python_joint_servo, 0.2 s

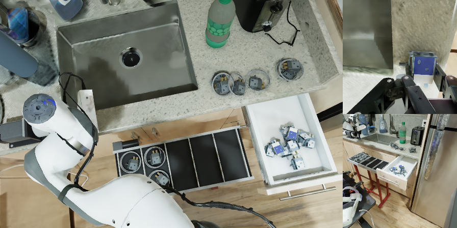R joints 29 68 26 -45 -20 123 -55, 641 575 34, 11 25 -96, -98 -15 -15, 36. Camera 444 181 850, 26 5 -97, -4 -100 -6
arm.servo_j([0.499, 1.180, 0.454, -0.787, -0.346, 2.143, -0.967])
arm.gripper.move(0.036)

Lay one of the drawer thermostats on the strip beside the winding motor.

arm.servo_j([0.559, 1.173, 0.381, -0.779, -0.384, 2.123, -0.918])
arm.gripper.move(0.000)
